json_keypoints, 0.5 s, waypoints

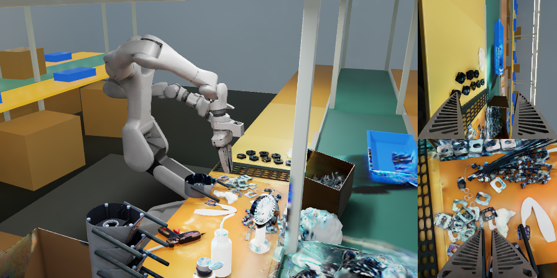R 503 -176 107, 18 -3 -98, -13 -99 0, 19. L 362 263 192, 93 1 -38, 38 -1 93, 119. Camera 955 -1670 813, -32 88 -34, 94 34 0
{"right": {"points": [481.7, -173.0, 225.1, 505.3, -157.0, 107.0, 500.2, -195.3, 107.1]}, "left": {"points": [251.2, 262.3, 237.5, 388.5, 262.6, 256.4, 336.1, 264.0, 128.0]}}

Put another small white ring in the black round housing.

{"right": {"points": [605.6, -128.6, 187.6, 641.2, -114.9, 71.5, 629.0, -159.4, 71.7]}}
